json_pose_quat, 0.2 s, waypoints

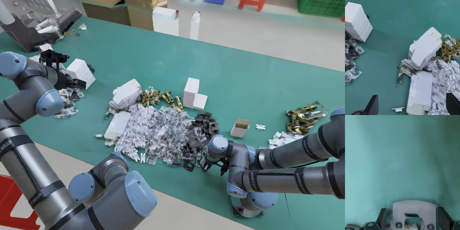R 181 -202 11, 0 0 -100, -84 54 0, 70. L 376 428 439, 49 -2 -87, -3 -100 1, 88. Camera -142 -27 1057, 53 3 -85, 3 -100 -2
{"right": {"position": [0.181, -0.202, 0.011], "rotation": [0.001, -0.478, 0.878, -0.001], "gripper": 0.070}, "left": {"position": [0.376, 0.428, 0.439], "rotation": [0.008, 0.967, -0.011, 0.255], "gripper": 0.088}}

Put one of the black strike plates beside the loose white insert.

{"right": {"gripper": 0.040}}
